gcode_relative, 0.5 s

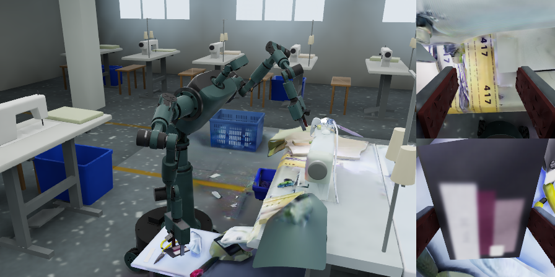R 392 -540 -191, 0 0 -100, -89 45 0, 66. L 729 140 226, 41 11 -91, 10 -99 -8, 41. Base. Head 5 60. Camera 1149 -1645 806, -45 82 -34, 88 48 0

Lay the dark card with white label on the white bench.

T1 G91 G1 X0.0 Y0.0 Z0.0 A0.0 B0.0 C0.0 S53.6
T2 G91 G1 X48.4 Y-10.9 Z66.7 A-3.2 B-10.0 C2.9 S41.6
